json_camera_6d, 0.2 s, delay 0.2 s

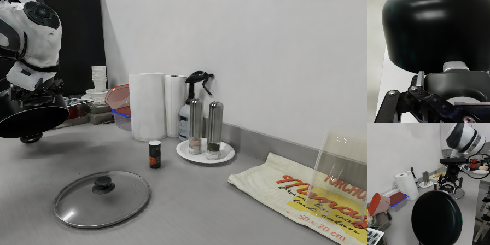R -475 -62 749, -48 52 70, 72 -22 65, 84. Camera 399, 2 -95 -31
{"arm": {"position": [-0.475, -0.062, 0.749], "rotation": [-0.492, -0.827, 0.273, 0.725, -0.215, 0.655], "gripper": 0.084}}

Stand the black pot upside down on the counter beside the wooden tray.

{"arm": {"position": [-0.475, 0.007, 0.767], "rotation": [-0.461, -0.845, 0.270, 0.719, -0.177, 0.672], "gripper": 0.044}}
